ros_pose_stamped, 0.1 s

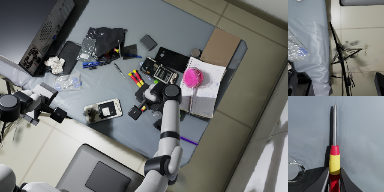R 456 -24 15, -20 4 -98, 18 98 1, 12. L 241 269 192, -2 -1 -100, -100 2 2, 89. Camera 220 -161 1438, 18 11 -98, 49 -87 -1
right_pose: {position: {x: 0.4562, y: -0.0242, z: 0.0152}, orientation: {x: -0.091, y: -0.991, z: -0.013, w: 0.102}}
right_gripper: {position: 0.0123}
left_pose: {position: {x: 0.2414, y: 0.2689, z: 0.1917}, orientation: {x: 0.699, y: -0.715, z: 0.000, w: 0.010}}
left_gripper: {position: 0.0894}

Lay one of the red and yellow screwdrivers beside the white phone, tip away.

right_pose: {position: {x: 0.4553, y: -0.0236, z: 0.0244}, orientation: {x: -0.092, y: -0.990, z: -0.013, w: 0.102}}
right_gripper: {position: 0.0000}
left_pose: {position: {x: 0.2415, y: 0.2688, z: 0.1917}, orientation: {x: 0.700, y: -0.714, z: 0.000, w: 0.010}}
left_gripper: {position: 0.0891}
